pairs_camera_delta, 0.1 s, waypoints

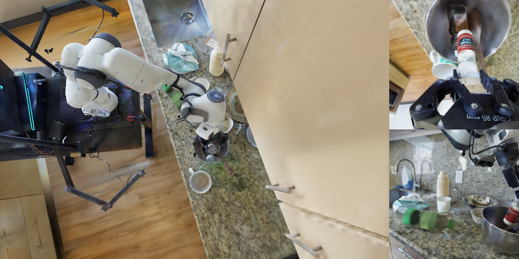R 87 90 1150, 2 63 78, 100 -5 2, 47. Camera 1372, -1 -18 -98

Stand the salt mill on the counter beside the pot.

position x=-50 y=-28 z=-40 rotation rx=-5.9 ry=+1.0 rz=-0.3 grip=-40
